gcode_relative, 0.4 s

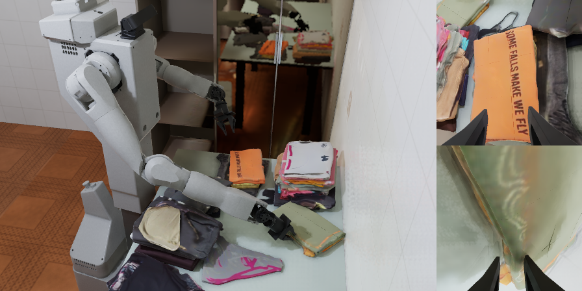R 822 -126 35, 62 32 -72, 45 60 66, 23. L 400 310 199, 50 -57 -65, -86 -25 -44, 38. Camera 962 -1461 1389, -27 78 -56, 94 33 0

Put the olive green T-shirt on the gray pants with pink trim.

T1 G91 G1 X-2.5 Y-1.7 Z23.0 A-0.2 B0.1 C-0.1 S0.0
T2 G91 G1 X0.0 Y0.0 Z0.0 A0.0 B0.0 C0.0 S37.9
